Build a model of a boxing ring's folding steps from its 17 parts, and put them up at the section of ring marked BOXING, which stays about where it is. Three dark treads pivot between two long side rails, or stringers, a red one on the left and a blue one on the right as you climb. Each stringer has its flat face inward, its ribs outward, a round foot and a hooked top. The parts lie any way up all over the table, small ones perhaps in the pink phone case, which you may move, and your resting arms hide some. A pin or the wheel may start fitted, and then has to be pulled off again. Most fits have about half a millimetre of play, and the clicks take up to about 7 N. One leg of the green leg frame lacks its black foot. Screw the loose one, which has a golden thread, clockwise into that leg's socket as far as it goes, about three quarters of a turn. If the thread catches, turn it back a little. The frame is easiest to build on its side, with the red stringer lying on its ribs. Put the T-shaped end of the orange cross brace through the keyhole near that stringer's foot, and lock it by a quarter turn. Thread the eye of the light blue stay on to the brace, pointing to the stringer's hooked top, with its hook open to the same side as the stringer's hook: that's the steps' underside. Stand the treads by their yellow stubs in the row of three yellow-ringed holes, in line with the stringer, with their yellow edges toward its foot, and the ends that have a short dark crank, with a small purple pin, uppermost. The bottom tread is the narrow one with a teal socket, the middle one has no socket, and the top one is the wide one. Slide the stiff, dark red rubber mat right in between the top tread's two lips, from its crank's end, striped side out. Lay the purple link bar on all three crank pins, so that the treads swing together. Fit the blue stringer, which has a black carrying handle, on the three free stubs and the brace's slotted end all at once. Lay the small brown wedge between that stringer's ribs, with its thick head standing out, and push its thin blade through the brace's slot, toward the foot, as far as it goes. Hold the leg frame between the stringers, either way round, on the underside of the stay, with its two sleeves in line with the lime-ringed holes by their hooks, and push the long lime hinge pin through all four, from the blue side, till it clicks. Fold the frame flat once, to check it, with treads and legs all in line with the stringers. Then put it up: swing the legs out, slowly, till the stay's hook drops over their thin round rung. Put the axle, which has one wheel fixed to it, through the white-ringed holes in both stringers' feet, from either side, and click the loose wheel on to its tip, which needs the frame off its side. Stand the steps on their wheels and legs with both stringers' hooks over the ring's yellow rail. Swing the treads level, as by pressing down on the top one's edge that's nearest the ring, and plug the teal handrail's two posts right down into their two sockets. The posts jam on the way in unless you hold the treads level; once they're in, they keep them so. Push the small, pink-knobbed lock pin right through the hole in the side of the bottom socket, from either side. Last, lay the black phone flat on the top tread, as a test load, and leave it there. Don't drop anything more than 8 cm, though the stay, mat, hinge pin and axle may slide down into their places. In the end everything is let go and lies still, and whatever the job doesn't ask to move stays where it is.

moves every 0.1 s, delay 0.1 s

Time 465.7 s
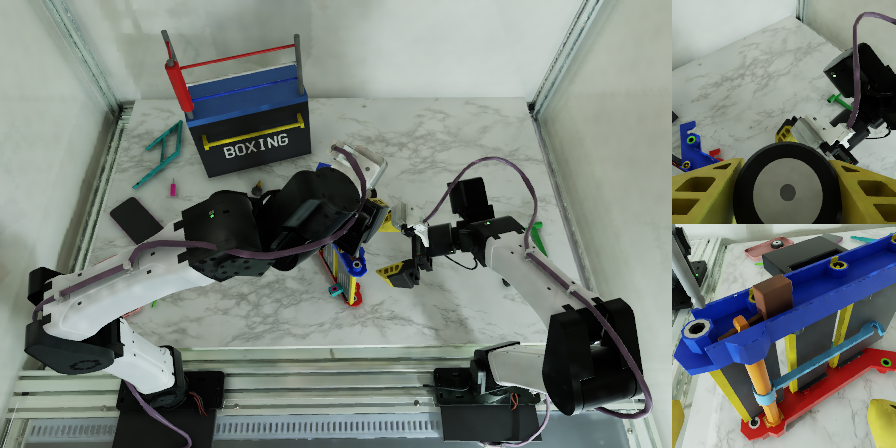C560 R520695347408539503506505600092 L512637340554549568578500437040

R501495492507496504500 L501496500
R501496490503497504500 L501496500
R501497490502497504500 L501497500
R501497491501498503500 L501496500
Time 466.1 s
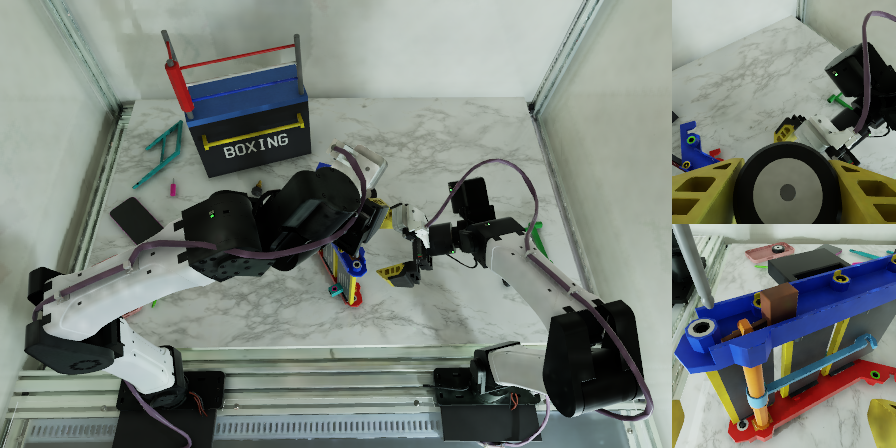C560 R519694346407537504503497600092 L512637340554549568578500437040

R501499495 L500497500
R500500497 L500497500
L500498500
hold
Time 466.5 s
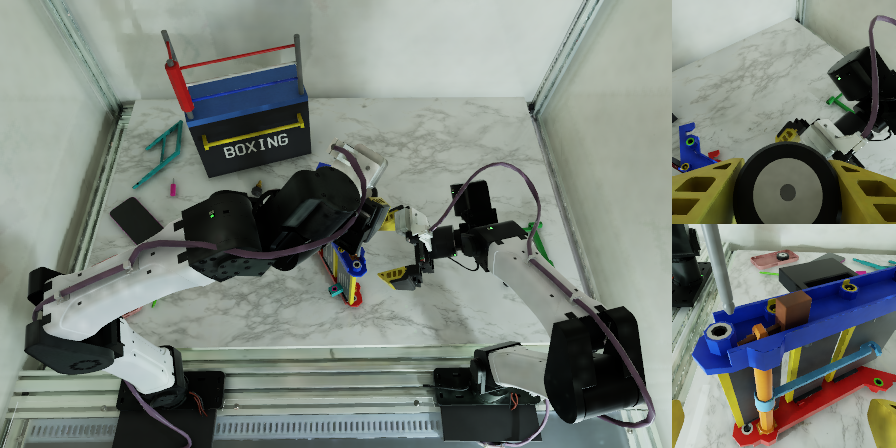C560 R520693345406535503501496600092 L512636340555549568578500437040

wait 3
L499502499499500501490
L499505498498500501490
L499508497496500501490
L499509497496500502490
L499510498496500502490
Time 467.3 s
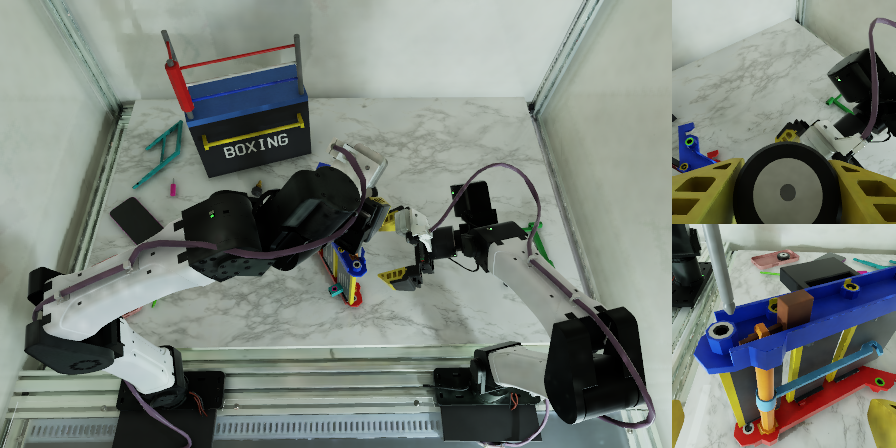C560 R520693345406534503501496600092 L512636340555549568578499438040

L500510498497500503490
L499510498497501503490
L499510498497501503490
L499510498497501504490
